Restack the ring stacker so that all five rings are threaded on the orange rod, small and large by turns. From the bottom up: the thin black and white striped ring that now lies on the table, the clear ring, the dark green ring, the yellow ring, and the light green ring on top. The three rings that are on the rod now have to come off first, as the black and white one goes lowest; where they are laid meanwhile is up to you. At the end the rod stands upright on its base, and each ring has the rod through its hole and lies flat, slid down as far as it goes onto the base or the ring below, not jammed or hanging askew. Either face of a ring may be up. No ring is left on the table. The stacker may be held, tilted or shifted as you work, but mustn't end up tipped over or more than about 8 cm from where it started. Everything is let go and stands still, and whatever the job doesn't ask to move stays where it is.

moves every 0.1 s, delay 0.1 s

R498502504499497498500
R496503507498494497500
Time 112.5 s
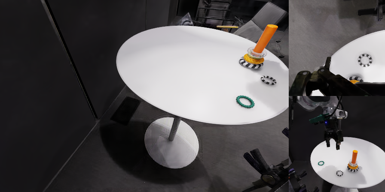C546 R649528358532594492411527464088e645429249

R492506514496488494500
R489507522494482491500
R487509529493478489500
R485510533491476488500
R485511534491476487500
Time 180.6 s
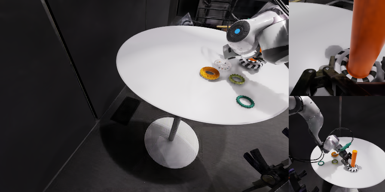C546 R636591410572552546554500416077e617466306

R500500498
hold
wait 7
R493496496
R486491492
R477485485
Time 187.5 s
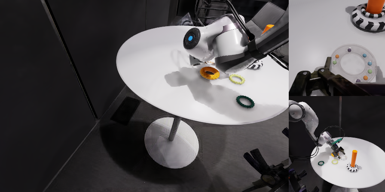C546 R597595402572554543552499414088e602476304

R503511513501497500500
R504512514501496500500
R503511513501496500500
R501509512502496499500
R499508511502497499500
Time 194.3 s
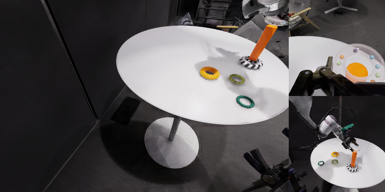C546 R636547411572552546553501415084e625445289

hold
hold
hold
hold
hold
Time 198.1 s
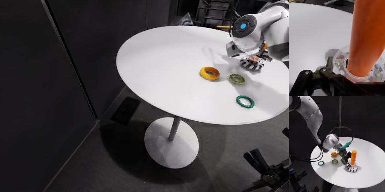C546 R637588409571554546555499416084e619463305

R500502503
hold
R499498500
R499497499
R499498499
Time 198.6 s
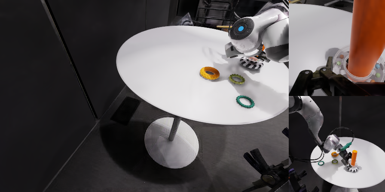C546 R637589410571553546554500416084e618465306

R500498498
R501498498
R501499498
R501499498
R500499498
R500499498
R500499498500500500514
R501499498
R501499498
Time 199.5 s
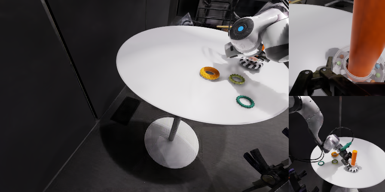C546 R637589410571553547555500416085e618465306

R501499498
R501499498
R501499498
R501499498
R500499498
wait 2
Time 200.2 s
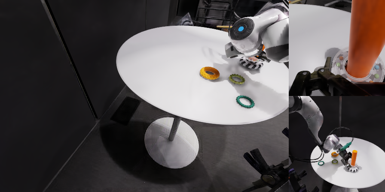C546 R637589410571553547555500416088e618465306

hold
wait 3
R492495496
R485491491
R476484484
R470479478
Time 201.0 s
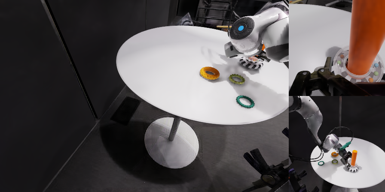C546 R635588409570553548556501417088e617463304

R467480470
R467482463499503500500
R478489470498503500500
R482495466498504500500
R485501462498504501500
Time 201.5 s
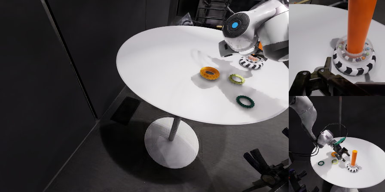C546 R622581401570552549557501418088e614458298

R483504456498504501500
R487503465499503500500
R485501463499503500500
R484501461499503500500
R481502456498503500500
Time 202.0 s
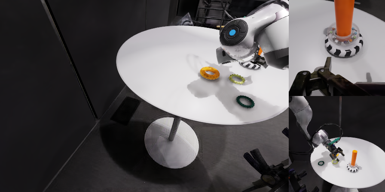C546 R616583389570552549557501418088e612455294

R485500464498503500500
R485500463499503500492
R484500461499503500492
R482501457499503500494
R485500465499503500500
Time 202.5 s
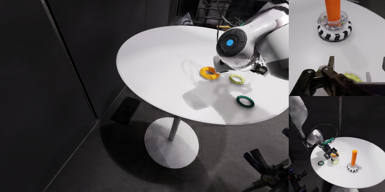C546 R609584376570552549557501418079e610453290

R484500464499503500500
R483501462499503500500
R481501457498504500500
R485500465499503500500
R484500464499503500500
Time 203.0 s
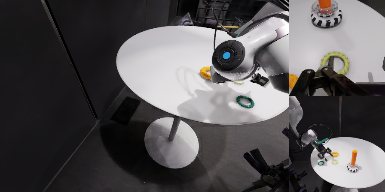C546 R602585362570552549557501418080e607451286

R483500463499503500500
R481501459498503500500
R484500466499503500500
R486502468499503500500
R489503472499503500500
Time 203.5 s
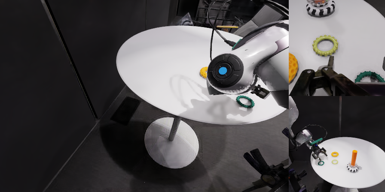C546 R596587350570553549557501418080e605450282

R490504474498503499500
R491504477498503499500
R491504480499503499500
R493504483499504499500
R496507487499504499500
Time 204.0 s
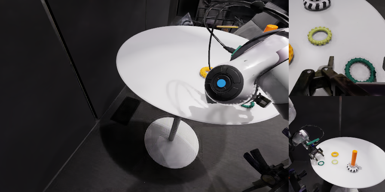C546 R592588343569553549557501418080e603450280

R498510491498504499500
R499512493498503499500
R499514494498503499500
R499515495498503500500
R498513496498503500500
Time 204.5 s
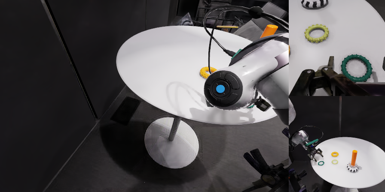C546 R593589341570552549556501417080e602451280

R496511497499503500500
R495509498
R495508499
R494507499
R494507499
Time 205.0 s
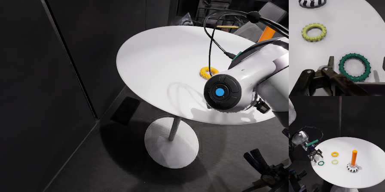C546 R593591340571552548556501417080e601452281

R494506499
R495505499
R497503499
hold
R501498500
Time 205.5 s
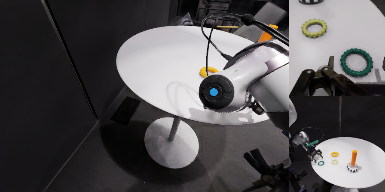C546 R592593340571553546554501416080e600454282

R502497500
R502497500
R502498500
R501498500
hold
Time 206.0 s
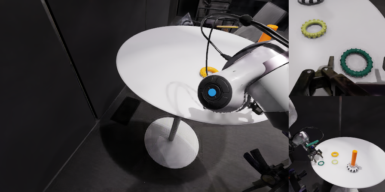C546 R592593340572552546554501416080e600454282

hold
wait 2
R503504502
R505509503
R505511503
R506514504
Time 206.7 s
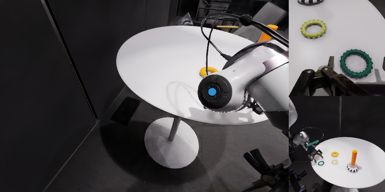C546 R592593340572552546554500416080e600454282

R506515504
R505516506
R504515507
R504514509501498502500
R505513510501497502500
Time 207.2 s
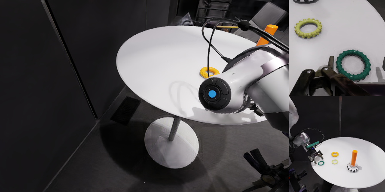C546 R595595339573552544552498415080e599455284

R504513510501497503500
R503512509501498503500
R501511507501498503500
R500510506501498503500
R499509506501497503500
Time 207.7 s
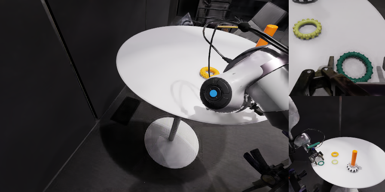C546 R597596341573552544552498415080e600456285

R499509505501497502500
R500508504501498502500
R501506502502499501463
R500503500502500501463
R499500499501500500465
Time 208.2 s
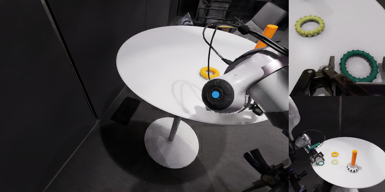C546 R597599342571553545554499416073e599457285

R499498499501500500475
R499498499500500500478
R500499499500500500478
R500499500500500500478
hold
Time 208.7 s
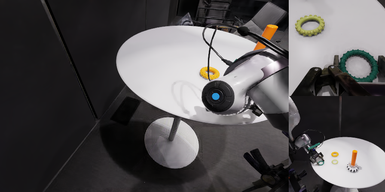C546 R596599342571553546554500416066e599456285

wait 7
R500489500
R500480500
R505463506
R510449512
R520442525
R528439534
R534441541498501498490
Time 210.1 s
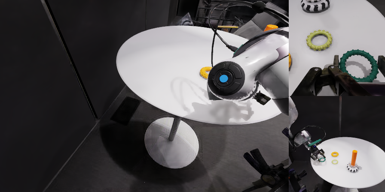C546 R597587348570553548555503417066e605450281

R536445544498501498490
R535448545498499498490
R533450546498499498490
R530451547497498499490
R528451548497498499490
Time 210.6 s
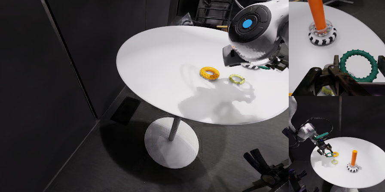C546 R609567365572553546553502415066e616442277

R527451551498498499490
R528451552
R526459549
R524467546
R522474543498498499490
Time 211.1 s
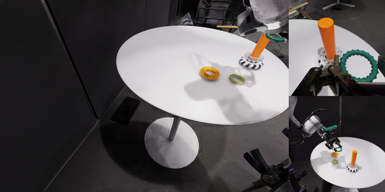C546 R620550382571553546553502415066e624438275

R521483544498498499490
R522489546498498498490
R522494547498498498490
R516499538498499498490
R514504535498499498490
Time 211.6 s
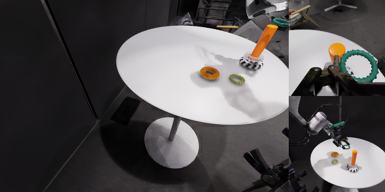C546 R628543396571554546554503416066e627439278

R511506532498499498490
R511507531498499498490
R511507530498499498490
R510506527498498498490
R508505524498498498490
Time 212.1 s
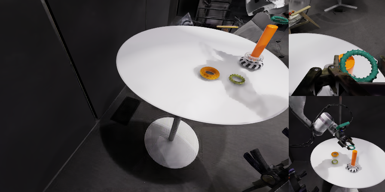C546 R633544403571554546553502415066e626441282

R505504519498498498490
R504506517498499498490
R504508516498499498490
R505509516498499498490
R506511516498499498490
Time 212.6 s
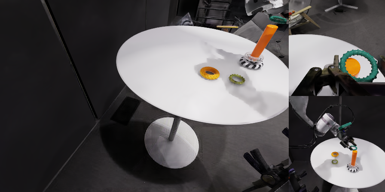C546 R634545407571554546553502416066e626443285

R505509515498499498490
R504507514499499498490
R503505512
R502504511
R502503510
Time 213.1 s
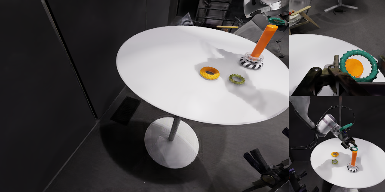C546 R635547408571554546553502416066e626444287

R502503510
R502503509
R501503506
R500502503
hold
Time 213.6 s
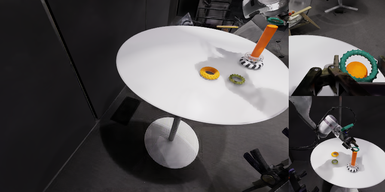C546 R636547411571553546554501416066e625445288

R498499499
R499499498
R500499498
R501499498
R501498498
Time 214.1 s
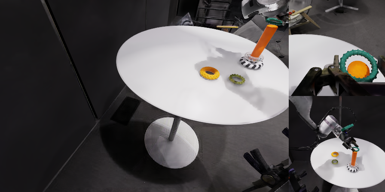C546 R635548411571553546554500416066e625446289

R501498498
R501498498
R500498498
R500498498
R501504498
R501510498
R502516498
R502522499
R501530500
R501536501
R500545502
R500551502
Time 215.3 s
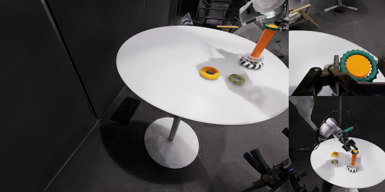C546 R636555410572553546555498416066e624448292

R500547503
R500545505
R500541506
R500537507
R500531507
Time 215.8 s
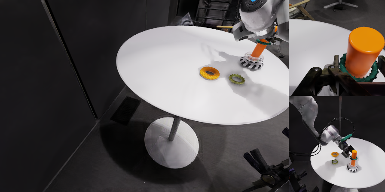C546 R636570409571553545555498416066e622454298

R500527506
R500523506
R501521505
R501518504
R501514505
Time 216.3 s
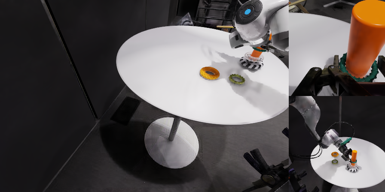C546 R636577409571553545555498416066e620458301

R500513504
R501514504
R501515503
R501515503
R501513503
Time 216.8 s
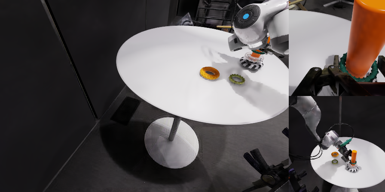C546 R637580409571553545555498416066e620459302

R501510504
R501508504
R500507505
R500506504
R501506504
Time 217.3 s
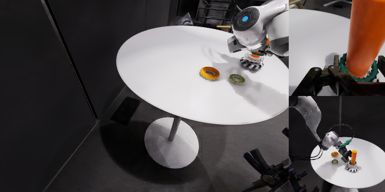C546 R637582409571553545554499416066e619460303

R500504503
R500501502
R499499501
R498498500
R499498500
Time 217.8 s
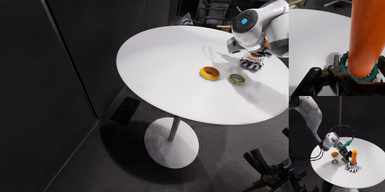C546 R637584410571553546554500416066e619461304

hold
hold
hold
R500499499499500500515
R500499499499500500515
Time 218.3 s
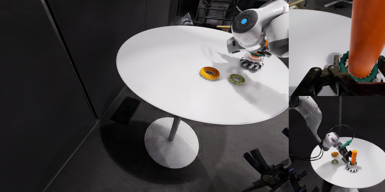C546 R637583410571553546554500416066e619461304

R500499499499500500515
R500499499499500500508
hold
hold
hold
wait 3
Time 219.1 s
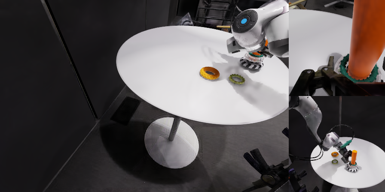C546 R637583410571553546554500416080e619461303

hold
hold
hold
hold
hold
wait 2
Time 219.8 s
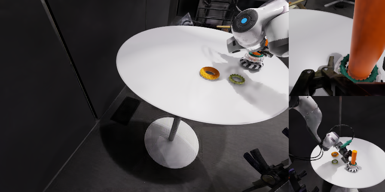C546 R637583410571553546555500416080e619461303

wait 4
R493496494
R485491489
R475484483
R470477477
R464478473501500498508
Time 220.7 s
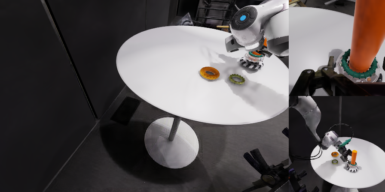C546 R632582408570555546555500416080e618460302

R460482472501501498508
R471488477501501498507
R471496480501502497500
R470502483501502498500
R464506483501503498500
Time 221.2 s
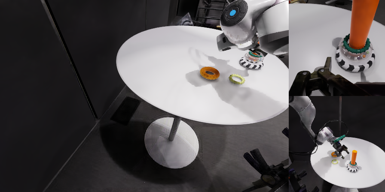C546 R618577400570555546555500416088e615456297

R471506488501502498500
R468507491502503498500
R465510492503503498500
R459512492503504497500
R466512494503503497500
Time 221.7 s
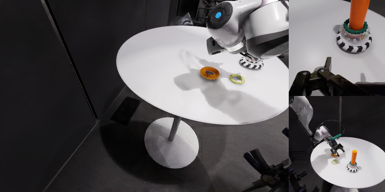C546 R606578394570556544554499416088e610457295

R464513494503503498500
R463513494504504498500
R459513492504504498500
R467511495504504498500
R464512494504504498500
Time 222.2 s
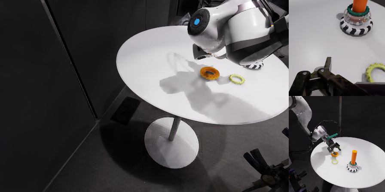C546 R592581389571556543553497415088e604462295

R463513493504504498500
R459514492504505498500
R466512494504504498500
R468515495505504498500
R473516497505504498500
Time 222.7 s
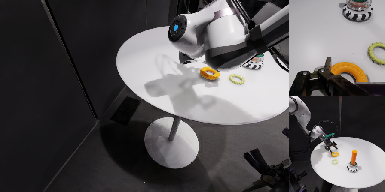C546 R579584384572556542552497414088e598468295

R475516498505504498500
R478515498504504498500
R481513499504504498500
R485511500504504498500
R490511502504503499500
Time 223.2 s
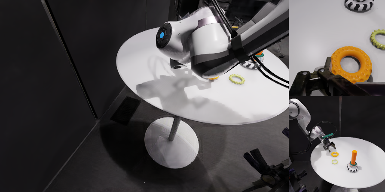C546 R571588382573555541551497414088e593473296

R494512502504503499500
R497513503504503498500
R498514503504503498500
R498515503505503498500
R498512502505503498500
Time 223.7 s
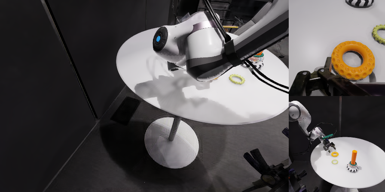C546 R569591382573556540550497414088e592476296

R498508503505502499500
R498505503505502499500
R498503503505502499500
R498503503505502499500
R498503503505502499500
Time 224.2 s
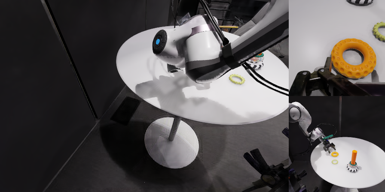C546 R569593382573556540550497413088e592478297

R498503502504502498500
R499502502503501498500
R499501503
R500500503
R501498503
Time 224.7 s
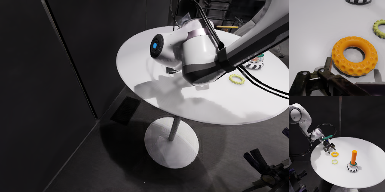C546 R568594382574554540548500412088e590480297

R501498502
R501498501
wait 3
R502502501
R504505502
R505508503
R506511504
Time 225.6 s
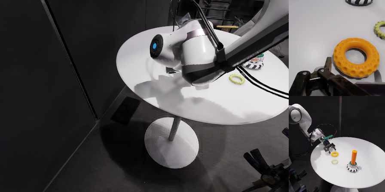C546 R569594383575553540548500412088e590481297

R505511503
R505511504
R504511505
R503509505
R503509505
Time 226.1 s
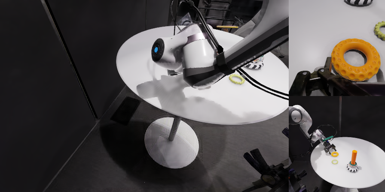C546 R571596383576551540548499412088e590482297

R503509506
R504509506500499503500
R504510506500499503500
R503510505500499503500
R501509503499499503500
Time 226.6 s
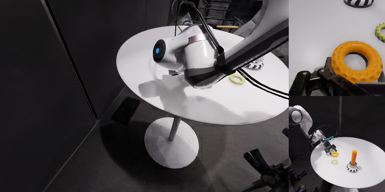C546 R573596385576551540547499412088e590483298

R500508502499499503500
R499508502499499504500
R500506502500499503500
R501504501
R501502499
